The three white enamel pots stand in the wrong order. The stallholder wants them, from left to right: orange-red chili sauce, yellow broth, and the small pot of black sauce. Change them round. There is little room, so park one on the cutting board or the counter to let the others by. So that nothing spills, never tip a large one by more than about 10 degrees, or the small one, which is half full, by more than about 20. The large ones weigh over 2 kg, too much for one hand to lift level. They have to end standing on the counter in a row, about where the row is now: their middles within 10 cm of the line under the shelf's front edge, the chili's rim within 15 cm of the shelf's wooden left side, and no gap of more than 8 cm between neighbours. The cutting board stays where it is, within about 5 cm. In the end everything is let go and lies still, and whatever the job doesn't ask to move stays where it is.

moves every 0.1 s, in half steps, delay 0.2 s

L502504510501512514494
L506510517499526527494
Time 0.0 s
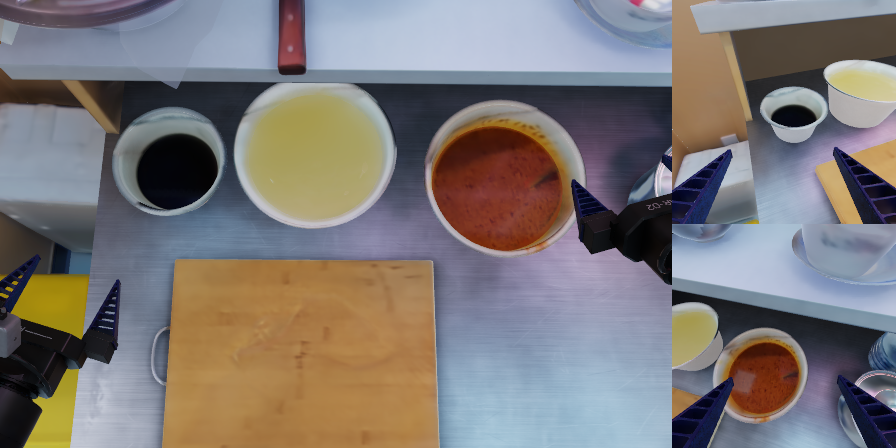C575 R578671312478557579596500527104e605673215 L423701292529528592595502470104e390654168

L508514527500538541486
L506518531500544549489
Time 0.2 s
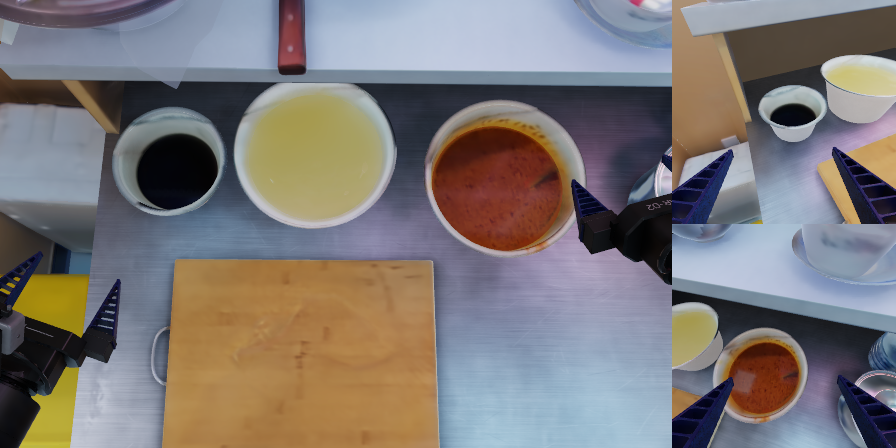C575 R578671312478557579596500527104e605673215 L424702293534531589591511461098e386650173

L507520533501548553484
L507522535499550555489
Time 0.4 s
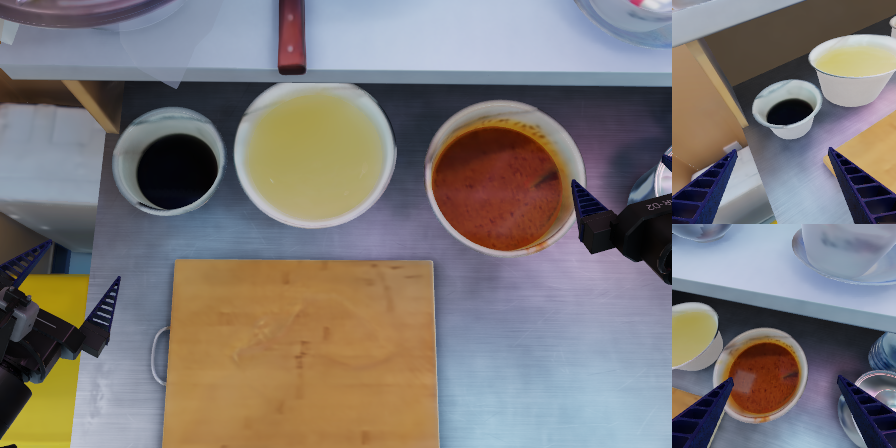C575 R578671312478557579596500527104e605673215 L425704297542538582580526447088e379642184

L505522536499552555484
L509518533500548549488
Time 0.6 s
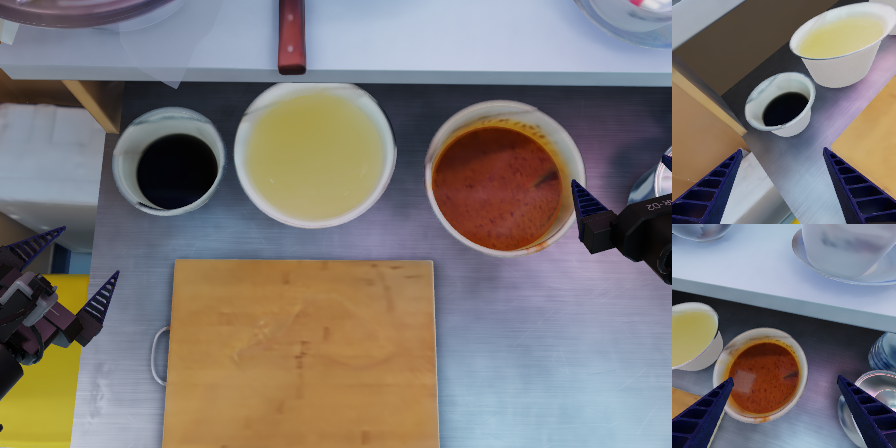C575 R578671312478557579596500527104e605673215 L426706300548547574562541433078e376633197

L499510523501528533494
L504506518502520522492
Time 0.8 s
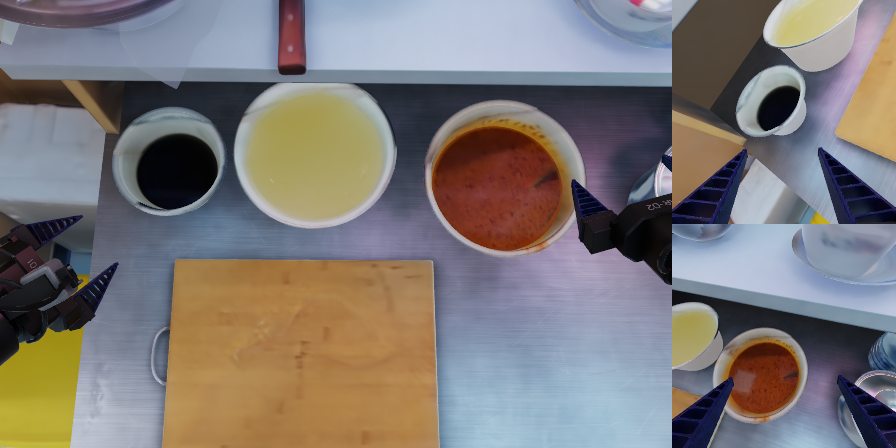C575 R578671312478557579596500527104e605673215 L427708303551557564541550423068e375624209

L505510513500520520493
L495502515500516518500
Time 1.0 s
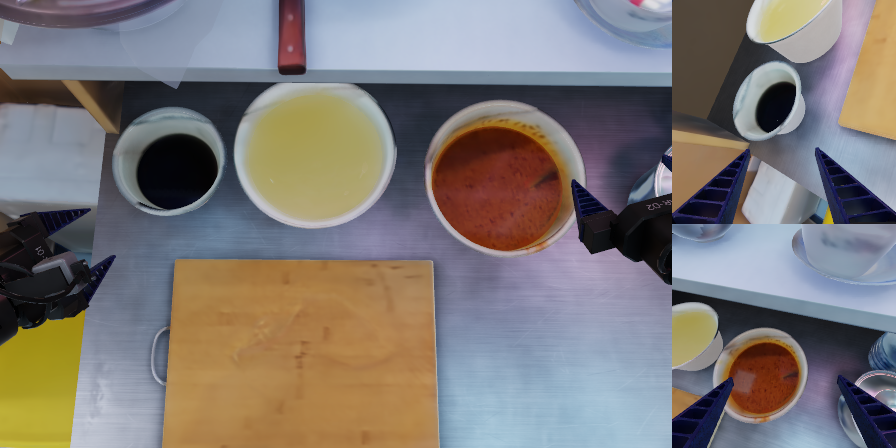C575 R578671312478557579596500527104e605673215 L427709305551561561531553421064e376621215

L499502515502518518500
L502504518502520522500
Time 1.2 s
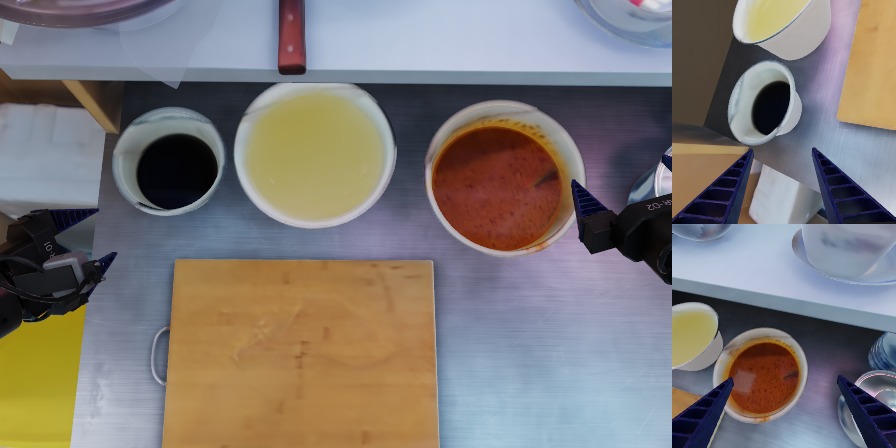C575 R578671312478557579596500527104e605673215 L427710306551564557522555419061e377619218

L499504515502514518500
L506504517500520522492
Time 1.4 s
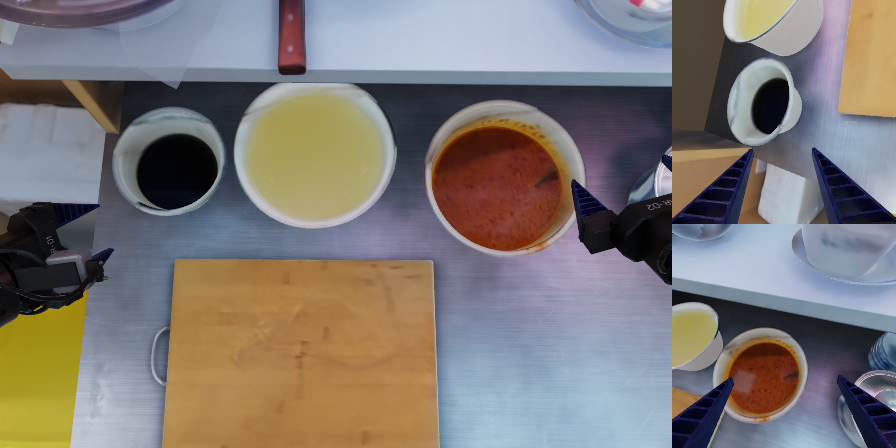C575 R578671312478557579596500527104e605673215 L427711307549568554512556418061e378618221

L503510516499524525492
L504510530502538540500
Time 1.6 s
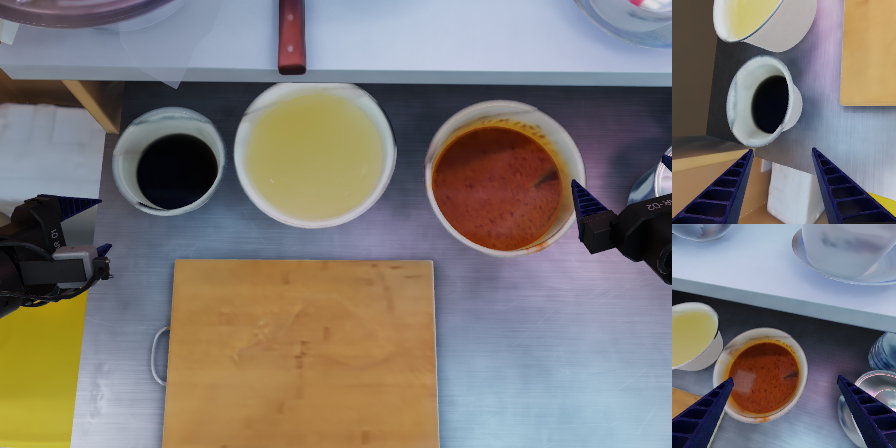C575 R578671312478557579596500527104e605673215 L427711308548571551503557418057e379617224

L503514536500546549492
L506512542501548553492
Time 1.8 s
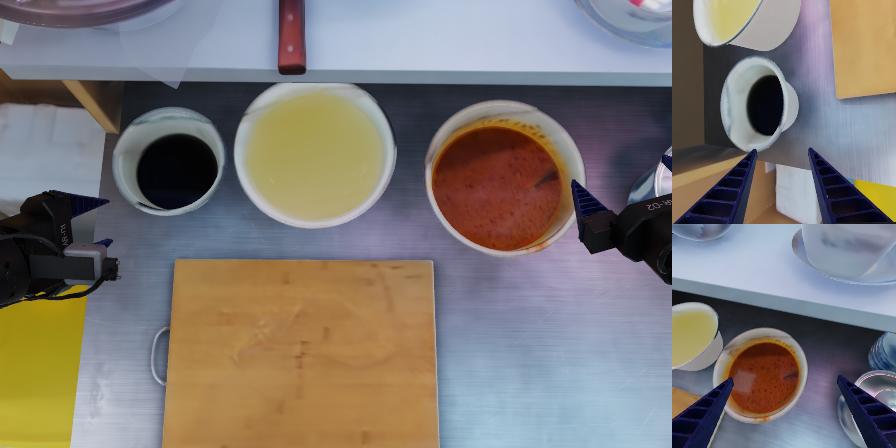C575 R578671312478557579596500527104e605673215 L427713310544578545485556418053e381616229

L503510536503540542492
L505510525501532533500e518518537
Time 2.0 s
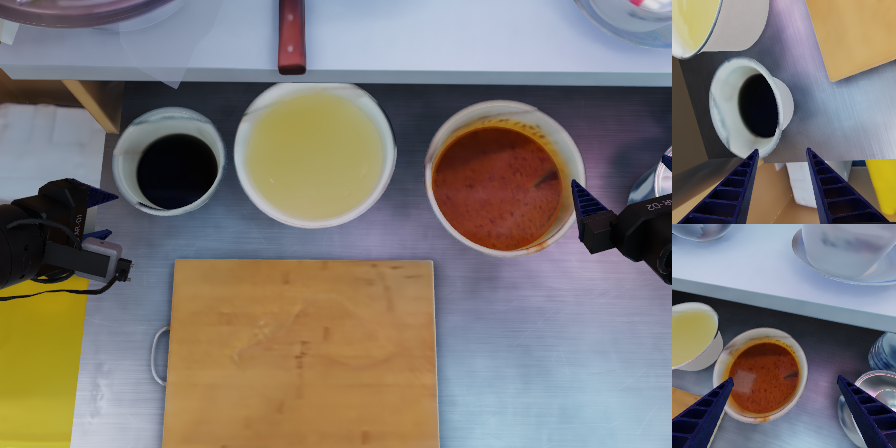C575 R578671312478557579596500527104e605673215 L428715314535586538460550423046e384616236

L501506514500516518500e508518517
L503500505
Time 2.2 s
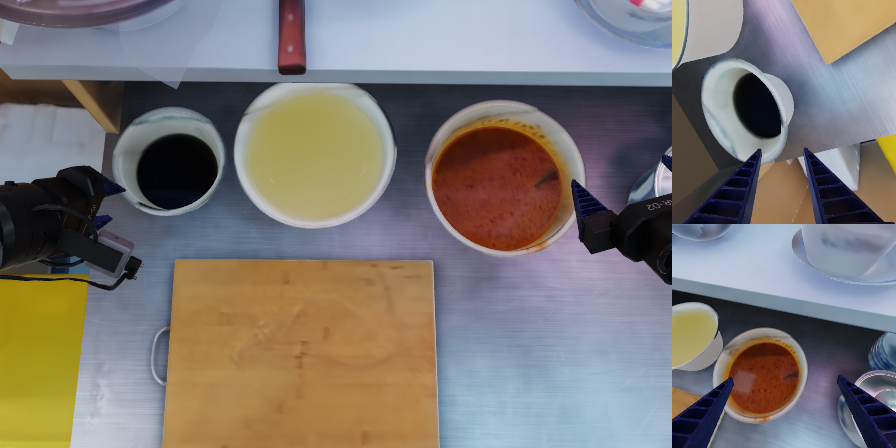C575 R578671312478557579596500527104e605673215 L428716317528590534444544430043e386617240

hold
hold
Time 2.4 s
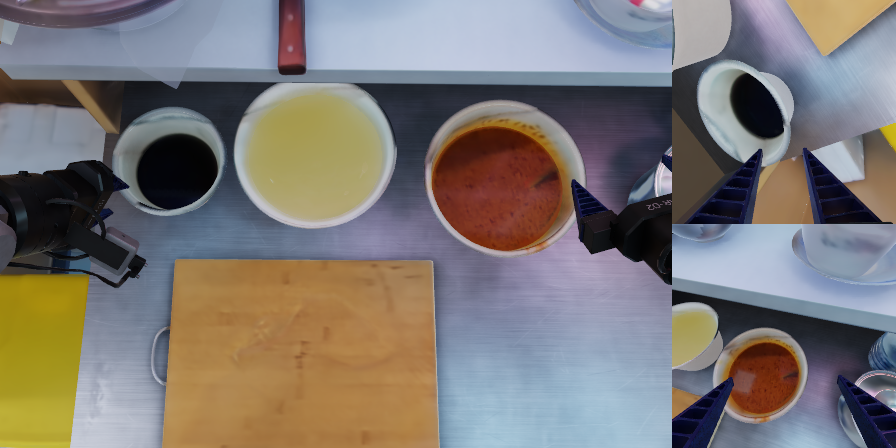C575 R578671312478557579596500527104e605673215 L429716318527590534443543431042e387618241

hold
L503516505
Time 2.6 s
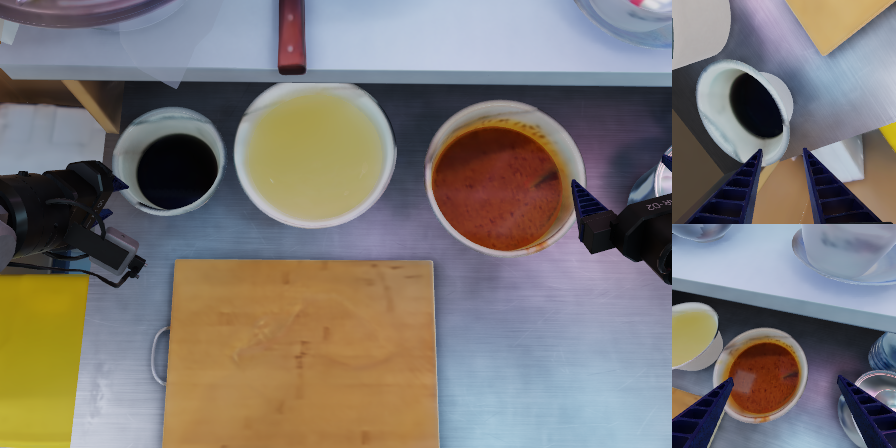C575 R578671312478557579596500527104e605673215 L429716318527590534443543430042e387618241

L509532513
L515548515
L516556519
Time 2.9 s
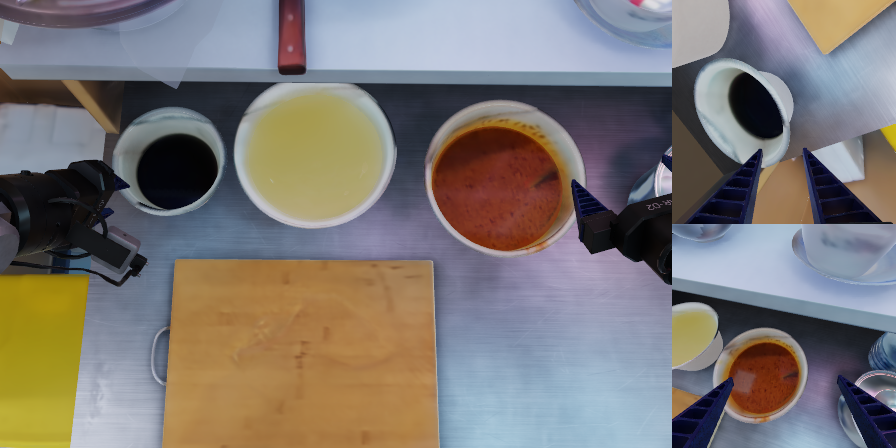C575 R578671312478557579596500527104e605673215 L430719319527590534443543431042e388620243

L513550516
L509542514
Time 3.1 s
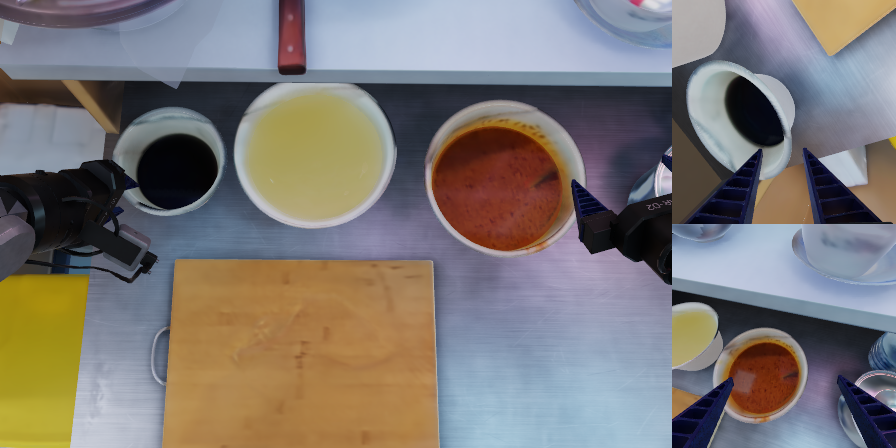C575 R578671312478557579596500527104e605673215 L432724321528590534443543431042e390623246

L504524507500500500460
L502508502500500500460
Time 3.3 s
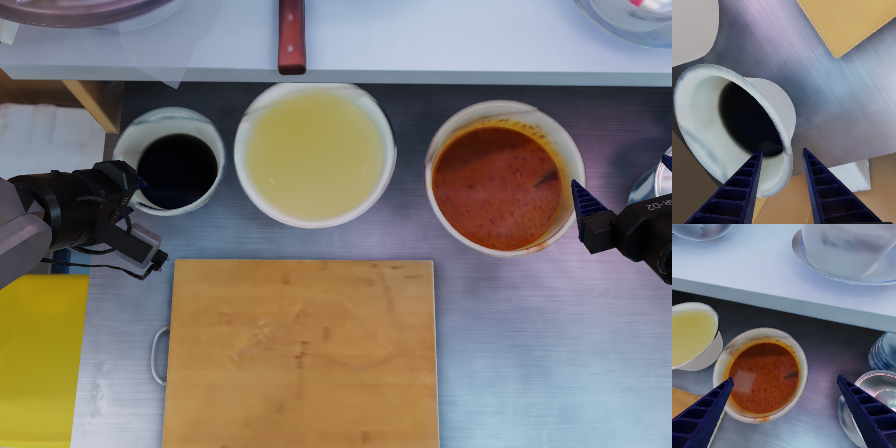C575 R578671312478557579596500527104e605673215 L433729323527590534443543430042e391626249

L500500500500498500473
L500500502500500500490
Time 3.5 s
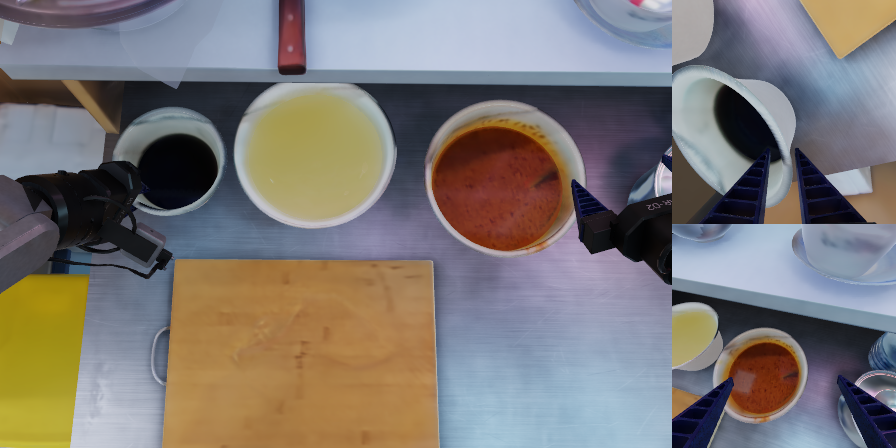C575 R578671312478557579596500527104e605673215 L433730323527590533443543430011e392626249

L502500502500502500490e497508496
L502500500500500500490
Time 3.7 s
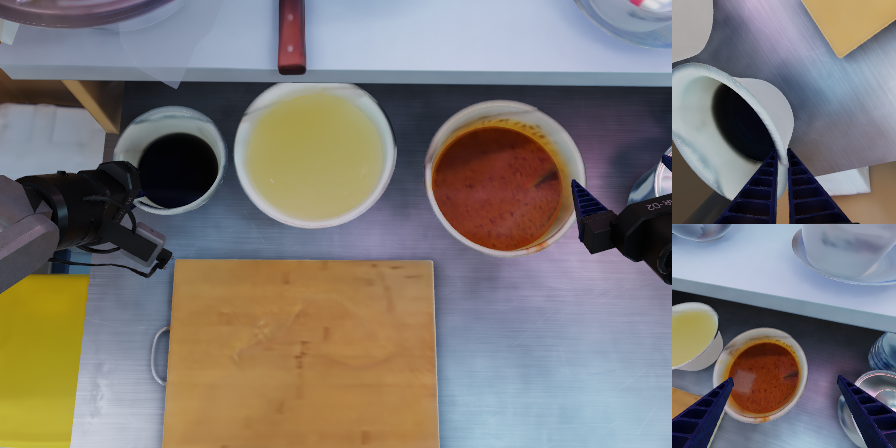C575 R578671312478557579596500527104e605673215 L433730323527590534443543430011e392627249

L498478500
L496458499
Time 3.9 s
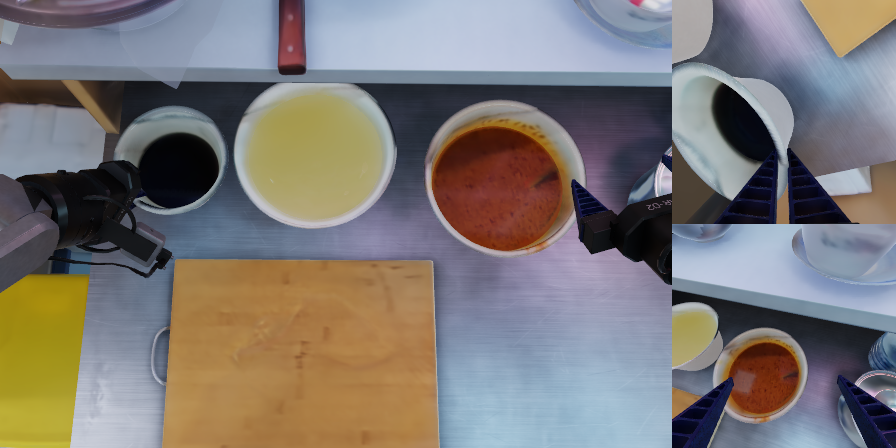C575 R578671312478557579596500527104e605673215 L433730323527590534443543430011e392627249

L495444505
L500438512
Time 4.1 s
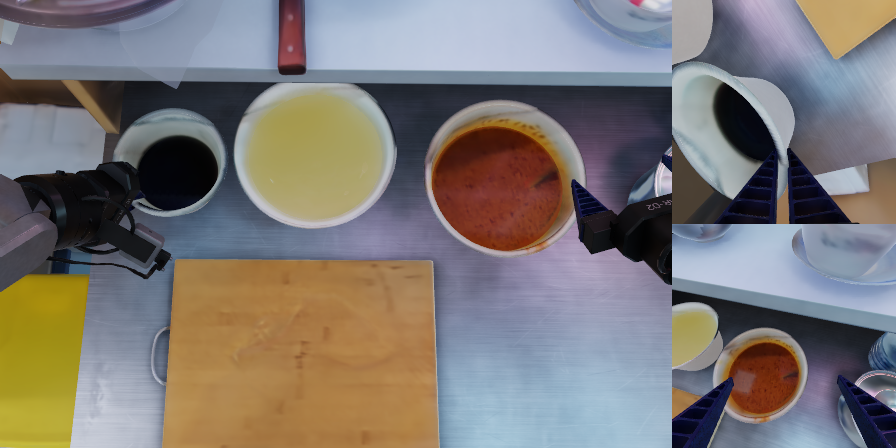C575 R578671312478557579596500527104e605673215 L432727321526591532443541429011e391625248

L502458512
L504480509
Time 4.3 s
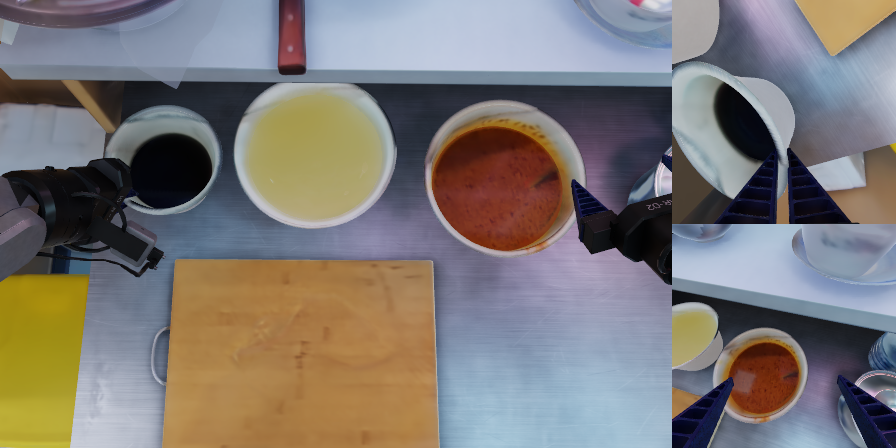C575 R578671312478557579596500527104e605673215 L431722321527591532443542429011e390623247

L503490505
L502490508
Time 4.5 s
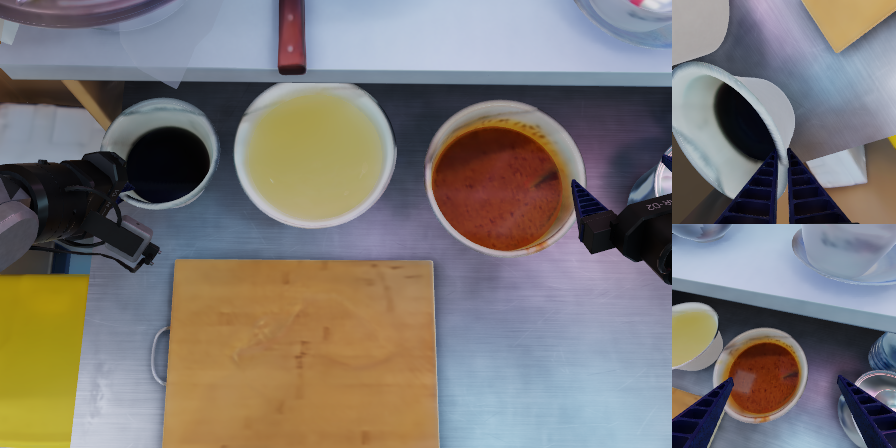C575 R578671312478557579596500527104e605673215 L431720322527591532443542430011e390622246

L502490508
L502490508
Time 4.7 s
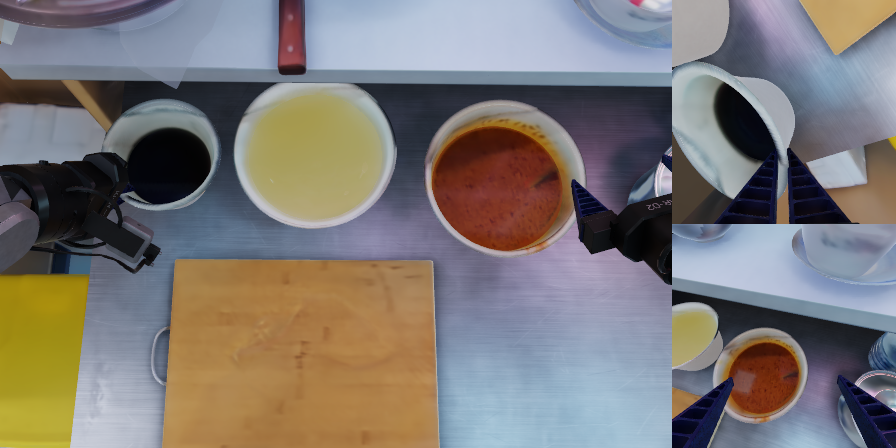C575 R578671312478557579596500527104e605673215 L431720322527591532443542430011e390622246

L501494506
hold
